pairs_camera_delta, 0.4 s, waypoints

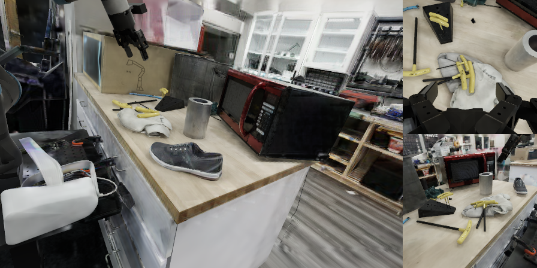R -243 -295 742, 16 68 72, 81 33 -49, 85. Camera 325, 19 -91 -37

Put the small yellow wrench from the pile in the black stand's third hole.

position x=+28 y=+26 z=+50 rotation rx=-6.9 ry=-29.7 rz=-6.3
